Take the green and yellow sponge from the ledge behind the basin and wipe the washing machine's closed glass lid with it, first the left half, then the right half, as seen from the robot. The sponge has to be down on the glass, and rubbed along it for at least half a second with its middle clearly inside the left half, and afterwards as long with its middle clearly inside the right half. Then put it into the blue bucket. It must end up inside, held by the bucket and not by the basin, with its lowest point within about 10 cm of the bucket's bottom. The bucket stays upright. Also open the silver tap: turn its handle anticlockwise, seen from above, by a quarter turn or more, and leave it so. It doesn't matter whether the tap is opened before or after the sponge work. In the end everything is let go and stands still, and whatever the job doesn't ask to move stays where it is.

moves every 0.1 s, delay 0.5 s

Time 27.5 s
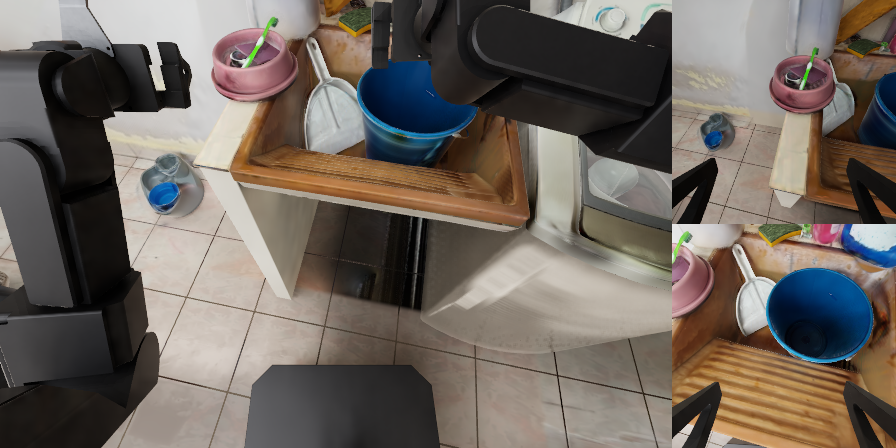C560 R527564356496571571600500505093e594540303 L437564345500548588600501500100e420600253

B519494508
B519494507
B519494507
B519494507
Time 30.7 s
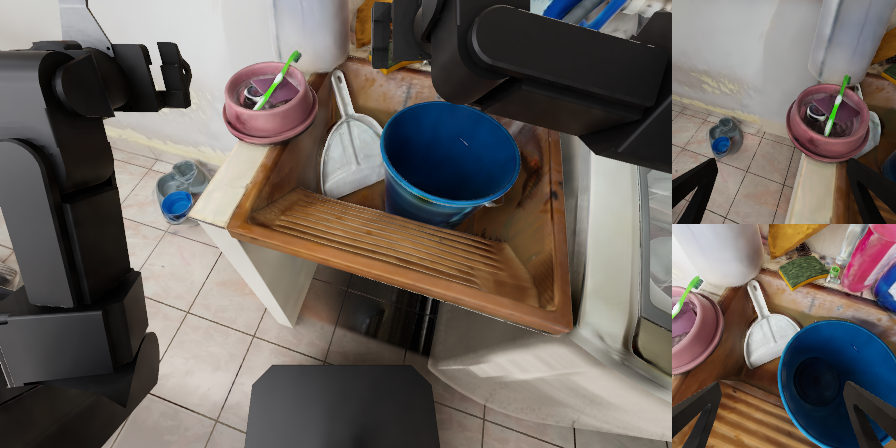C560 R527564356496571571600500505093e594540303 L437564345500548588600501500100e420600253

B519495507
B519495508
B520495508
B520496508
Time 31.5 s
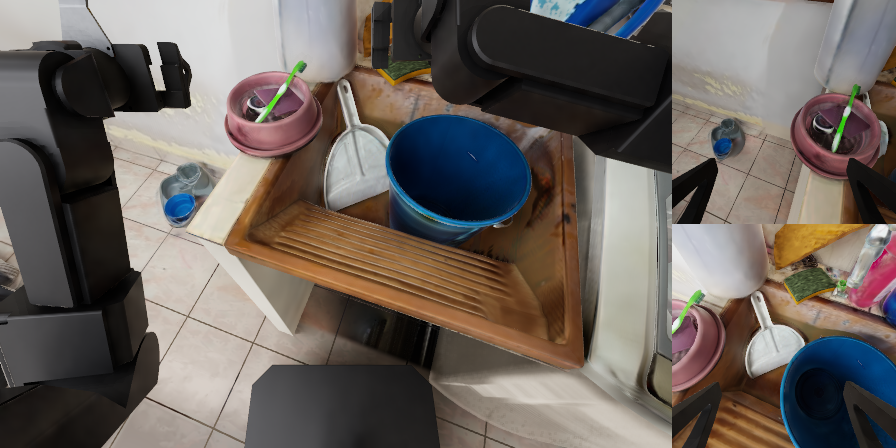C560 R527564356496571571600500505093e594540303 L437564345500548588600501500100e420600253

B520495508
B519495508
B519495508
B519495507
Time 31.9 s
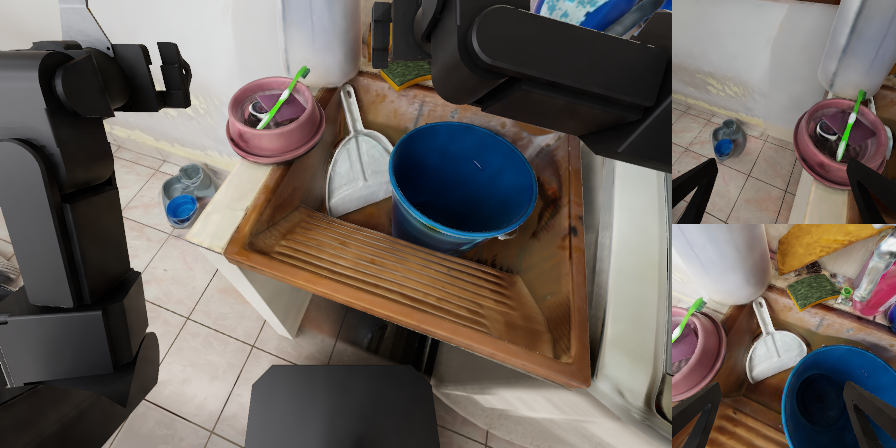C560 R527564356496571571600500505093e594540303 L437564345500548588600501500100e420600253

B519495507
B520495507
B520495507
B520495507
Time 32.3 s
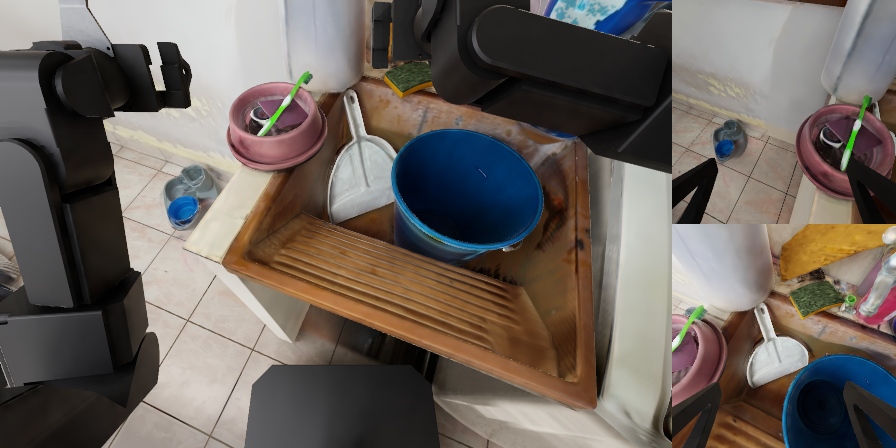C560 R527564356496571571600500505093e594540303 L437564345500548588600501500100e420600253

B520495508
B520495508
B520495508
B520495508
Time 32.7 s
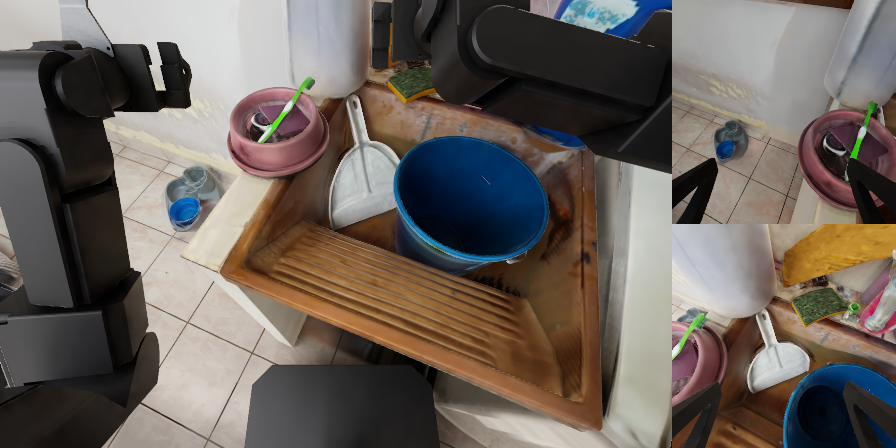C560 R527564356496571571600500505093e594540303 L437564345500548588600501500100e420600253

B520495507
B519496507
B519496507
B519496507
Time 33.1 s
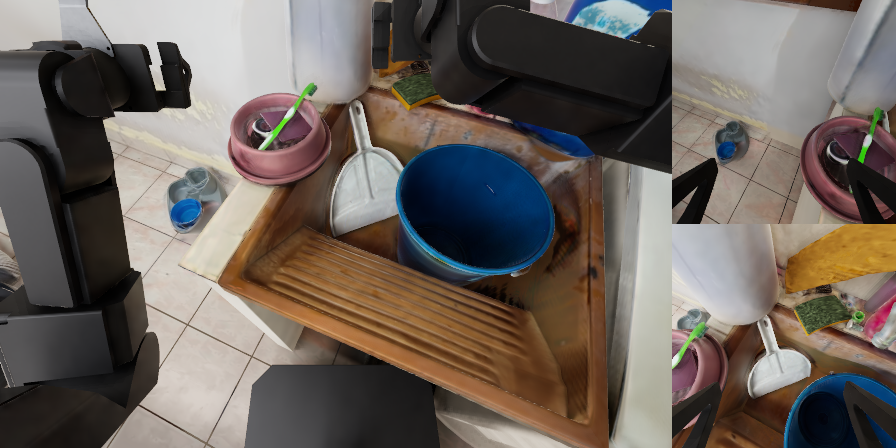C560 R527564356496571571600500505093e594540303 L437564345500548588600501500100e420600253

B515497505
B510498503
B506499502
hold
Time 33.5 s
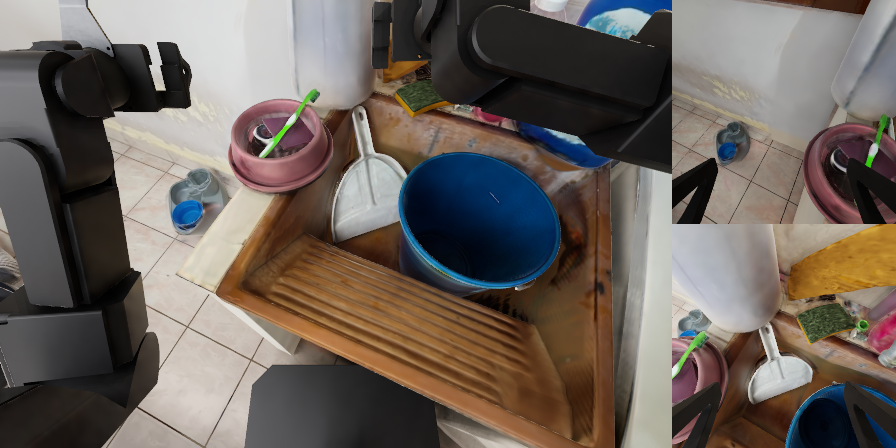C560 R527564356496571571600500505093e594540303 L437564345500548588600501500100e420600253

hold
hold
hold
R502505504500503500500
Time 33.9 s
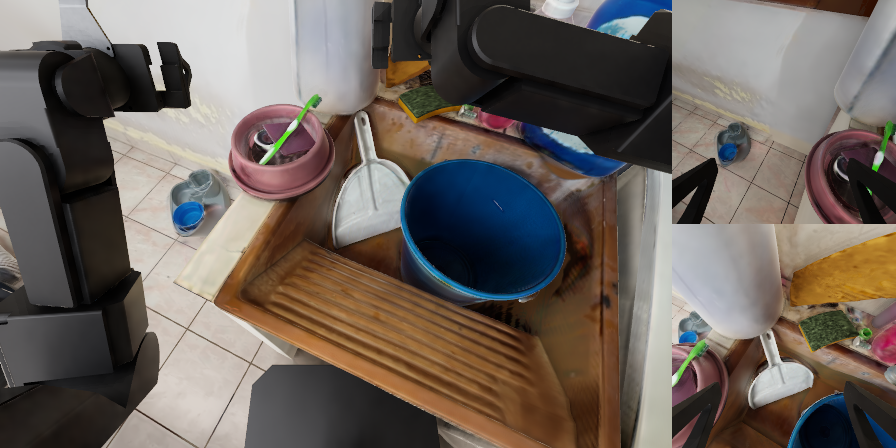C560 R527564356496571571600500505093e594540303 L437564345500548588600501500100e420600253

R505510508501507500500
R507522515501513499500
R506530518501516498500
R506537519500517498500
R508540518499517498500
R510539518500518498500
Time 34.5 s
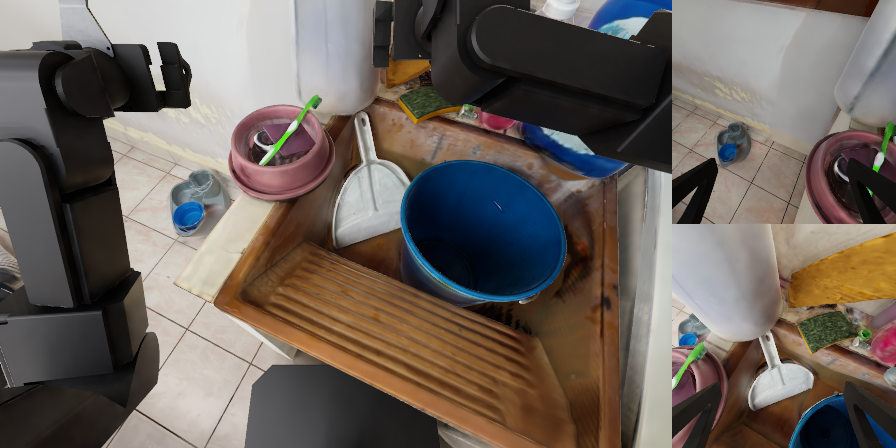C560 R528564357498570571600501502093e593540304 L437564345500548588600501500100e420600253

R510538518500519498500
R509539518499519499500
R510537518500519500500
R513536516500519500500
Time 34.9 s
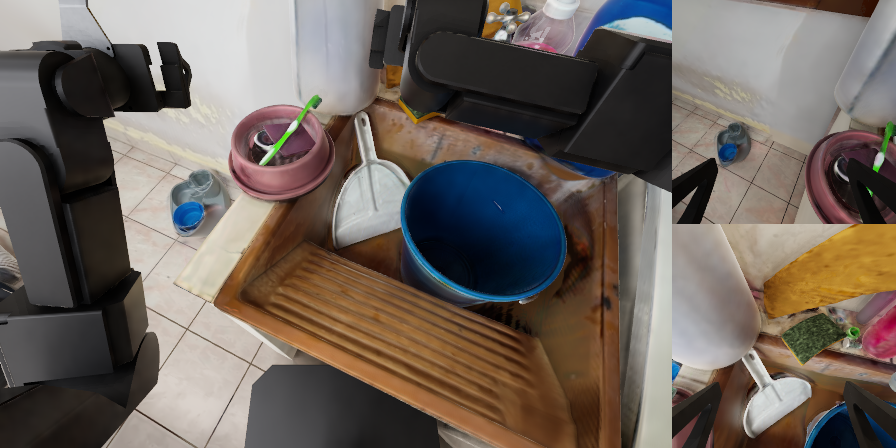C560 R531572365515567573598501480093e586543306 L437564345500548588600501500100e420600253

R513532512499518500500
R510525507498513500500
R508521505498511500500e476523490
R509519504499510499500e476524489
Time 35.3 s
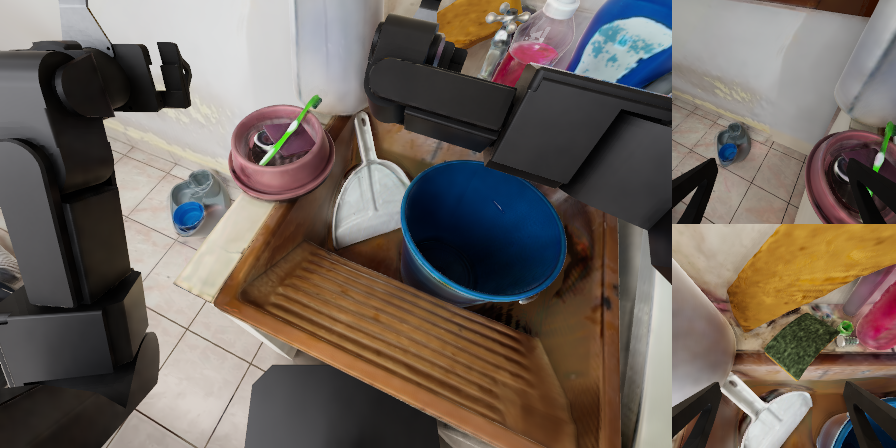C560 R536585375536563569589500454093e574553306 L437564345500548588600501500100e420600253

R505527499496510502500
R504523498497508501500
R504517499498507501500
R502518498497506502500
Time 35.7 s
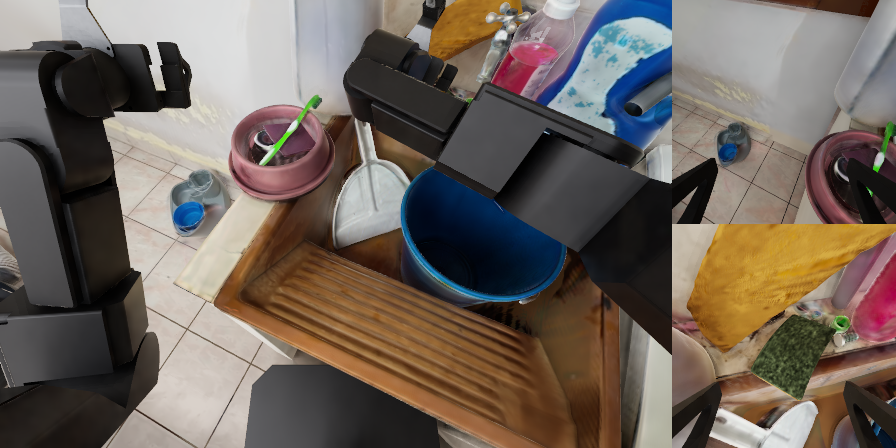C560 R540590380548560564580501440093e564561304 L437564345500548588600501500100e420600253

R501519497496505502500
R501520497497505501500e482511492
R502518497497505501500e481511492
R499519493496504502500
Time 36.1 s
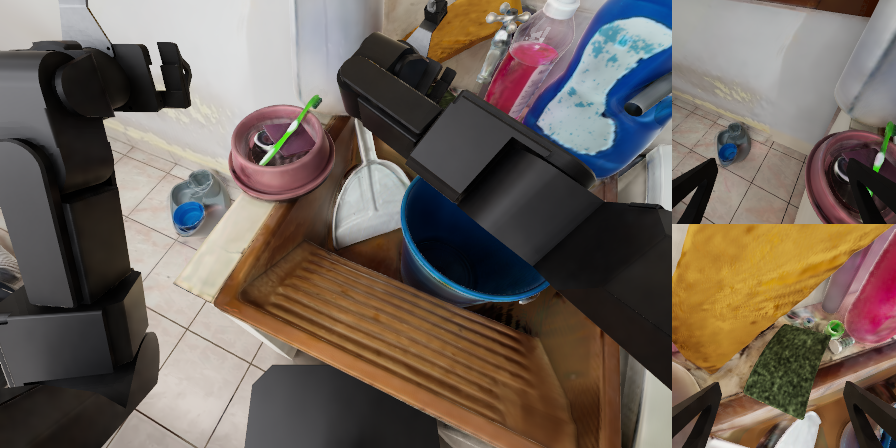C560 R543593382556558559572501431093e557566302 L437564345500548588600501500100e420600253

R499515494497502501500
R500511495
R498511494
R496510494
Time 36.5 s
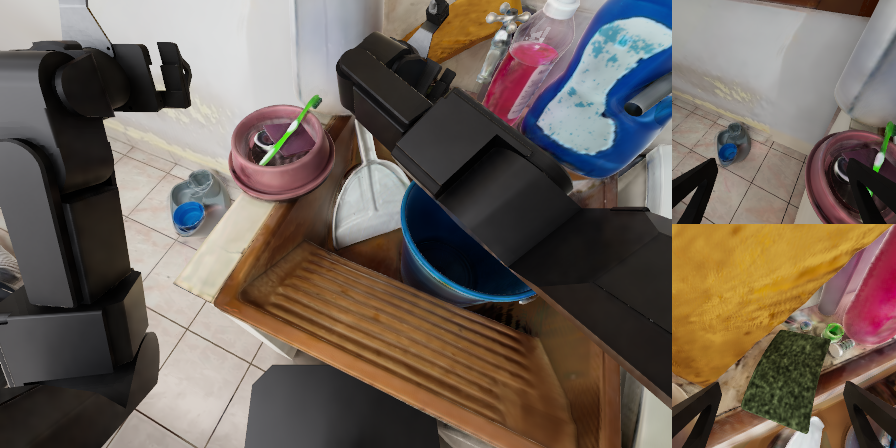C560 R544595384560558556568501426093e552568301 L437564345500548588600501500100e420600253

R497510495
R498507496
R499503498
hold
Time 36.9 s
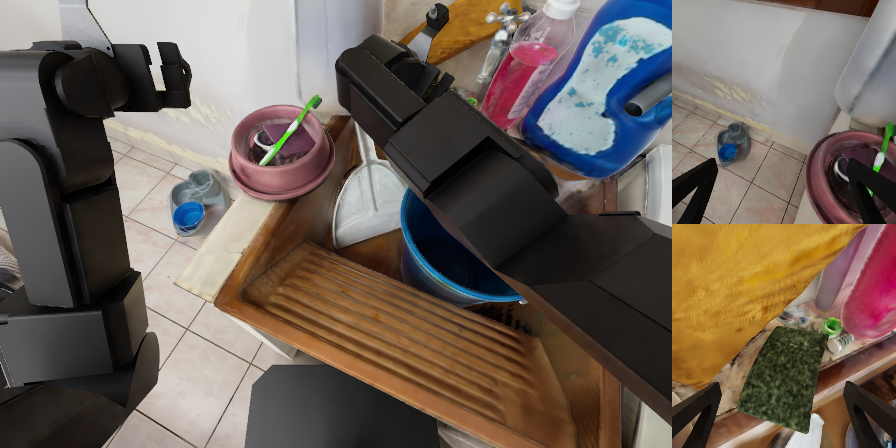C560 R545597384561559554566501425093e549569301 L437564345500548588600501500100e420600253

hold
hold
hold
R503503503
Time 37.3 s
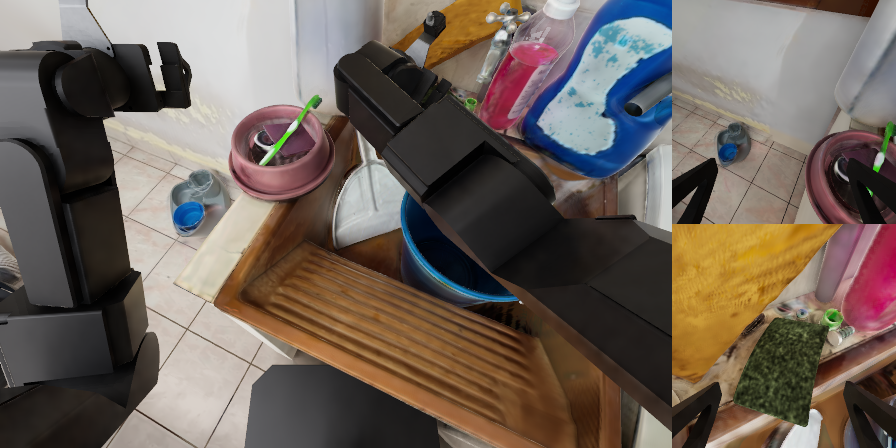C560 R544599383560560553566500425093e549570300 L437564345500548588600501500100e420600253

R506507507
R508517509498500502507
R509520509498501502507
R507513505
R503510503
R501505507
R501503505
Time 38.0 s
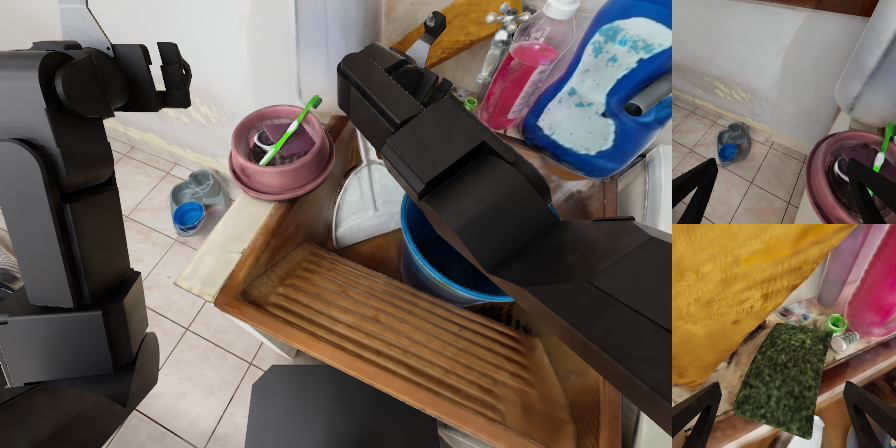C560 R545601385561558554567500425094e548570300 L437564345500548588600501500100e420600253

R501501504
R501499506
R501500505
R500498505
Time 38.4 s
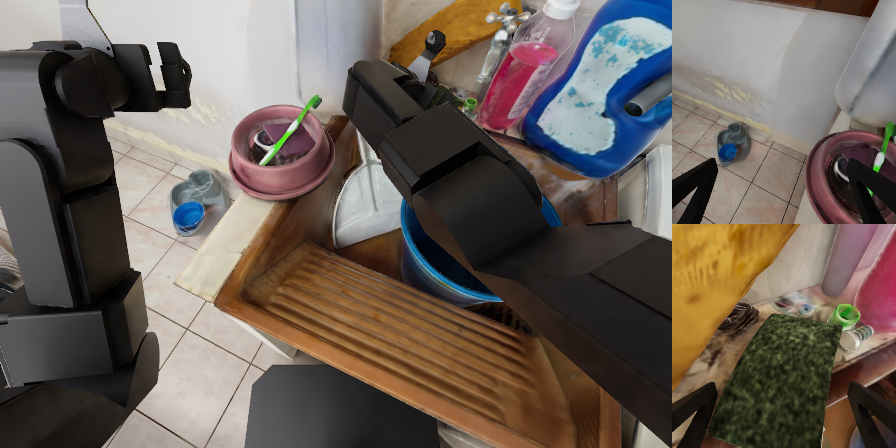C560 R548609387561559552566499425099e546571299 L437564345500548588600501500100e420600253

R501500504
R501503503
R501502502
R501501501
